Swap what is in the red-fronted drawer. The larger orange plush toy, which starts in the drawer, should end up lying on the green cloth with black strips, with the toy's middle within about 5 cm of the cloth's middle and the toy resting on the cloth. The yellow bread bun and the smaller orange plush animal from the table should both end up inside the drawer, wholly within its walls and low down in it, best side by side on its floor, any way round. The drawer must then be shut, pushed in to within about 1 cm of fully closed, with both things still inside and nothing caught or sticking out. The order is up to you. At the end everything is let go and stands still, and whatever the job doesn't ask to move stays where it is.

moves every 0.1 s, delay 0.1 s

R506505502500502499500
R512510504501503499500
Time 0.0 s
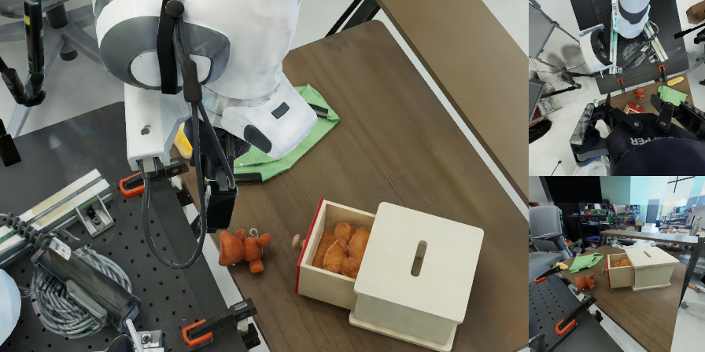C558 R482732386480598490486507599088e380637375

R525519508501506497500
R535528511502509496500
R547538516503513495493
R555546518503515495493
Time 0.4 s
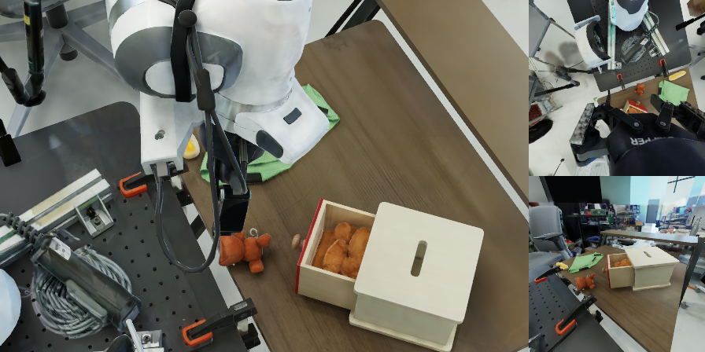C558 R488737388484598492490507599088e386636376

R561552519503517494490
R565555519503518494500
R567557520502518494492
R567558520502518493500
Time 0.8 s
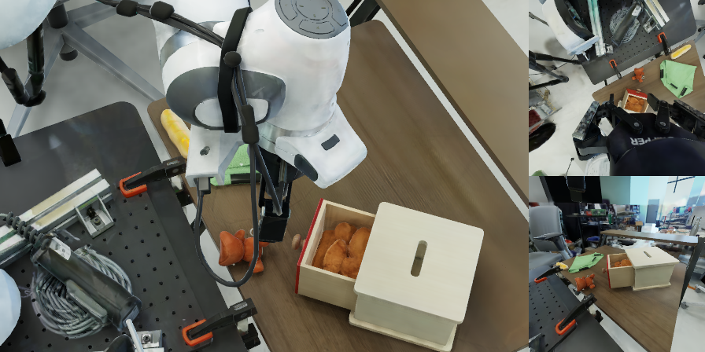C558 R503752393490599496505504600077e403634379

R563555519502517494494
R558553519502516494500
R550544516501514495500
R543536514501512495500
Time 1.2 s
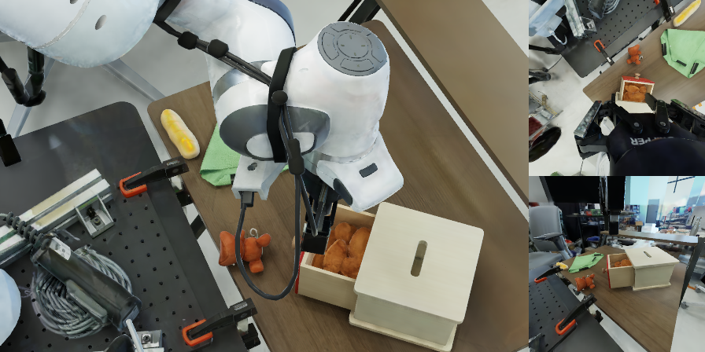C558 R519768398496600499520502598070e422637383

R533525512501509496500
R525516510501507497500
R517507508501505498500
R511501506501504499500
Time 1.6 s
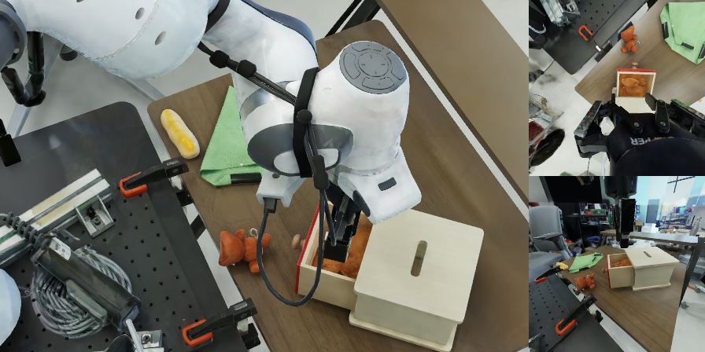C558 R527777400499600499527502596070e433641385

R508498506501503499500
R506498505
R505498505
R504499505
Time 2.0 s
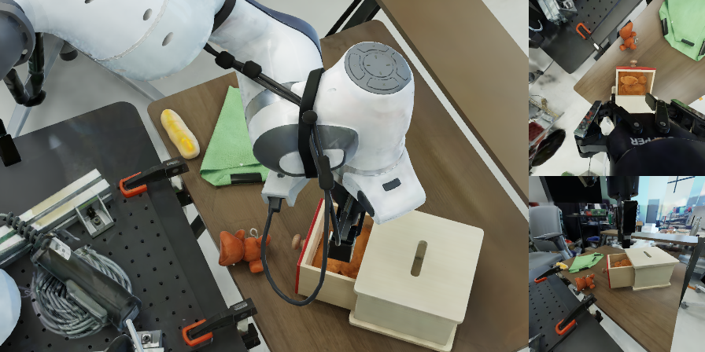C558 R528777400499600499529501596070e434642386

R504499505
R503500504
R502500502
hold
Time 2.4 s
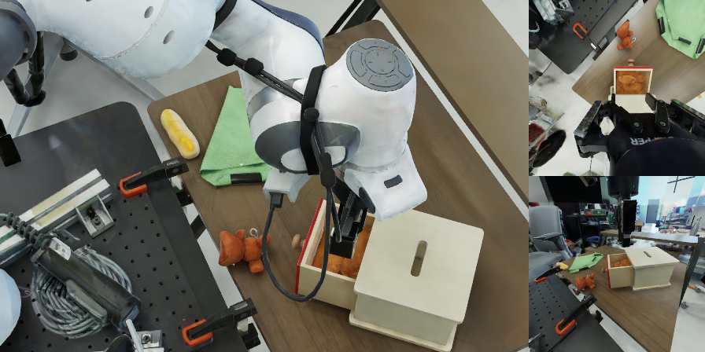C558 R529777401500600500530501595070e435642386

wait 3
R499507502
R498513504
R497525508
R497535512
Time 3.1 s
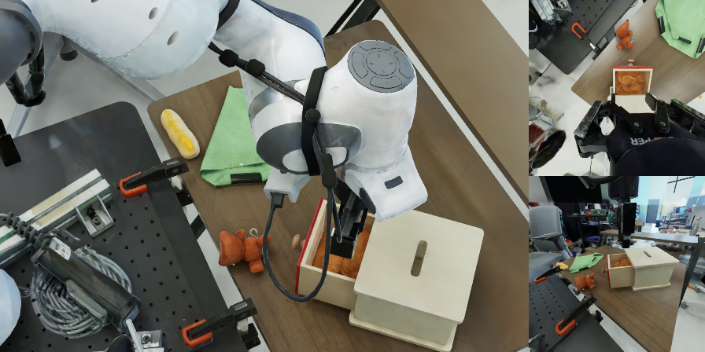C558 R529778402499600500530501595070e436643386

R496540512500501499500
R495541511
R495538507
R496533504
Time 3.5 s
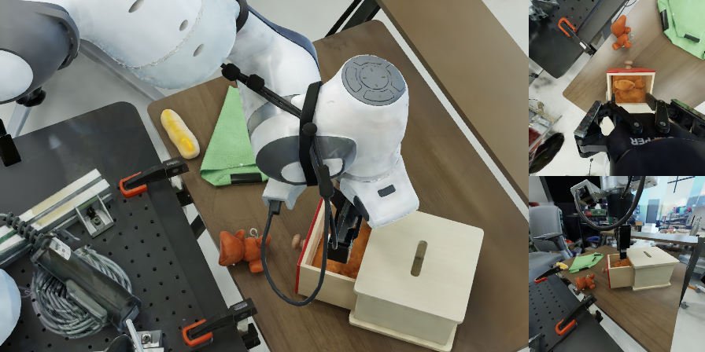C558 R529789405500600500531500595070e442646389

R497530502
R498528501
R499522501
R499517501
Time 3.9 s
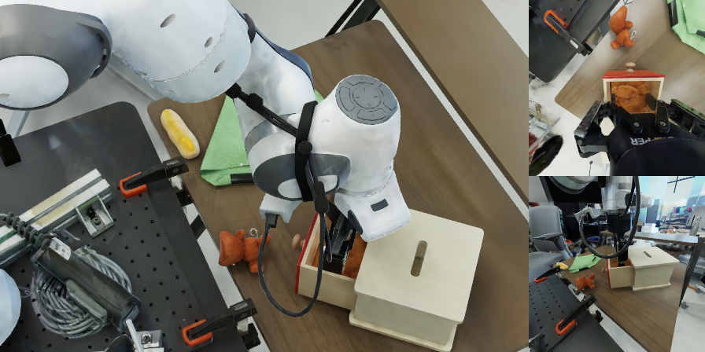C558 R528799406500600500531501595070e448650390

R500509501
R501503501
R502500501
R502499501
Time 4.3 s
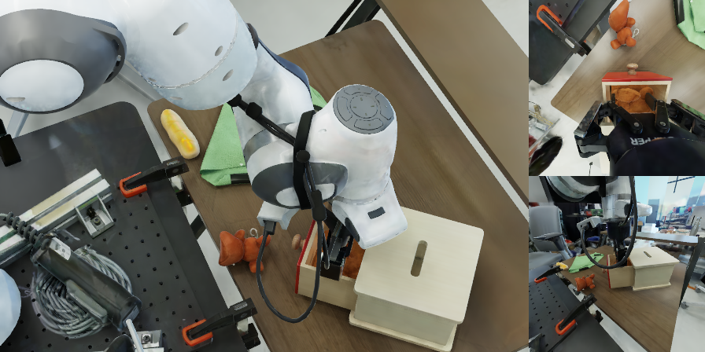C558 R528802406500600499531501595070e450652391

hold
hold
R499500501500500500460
R499500500500500500460
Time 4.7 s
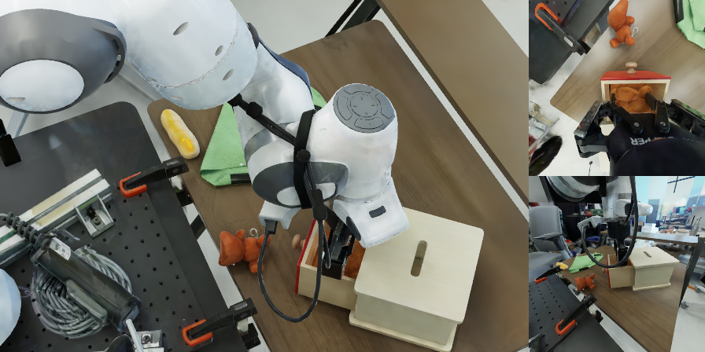C558 R528802406500600500531500595069e450652391

R499500500500500500460
R499500500500500500460
R499500500500500500460
R498500500500500501464
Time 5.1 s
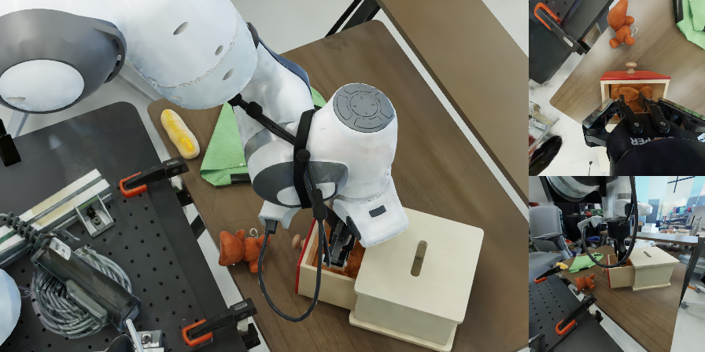C558 R528802406500600500531500595035e450652391

R498500499500500501466
R498500499500500501466
R498500499500500501466
hold
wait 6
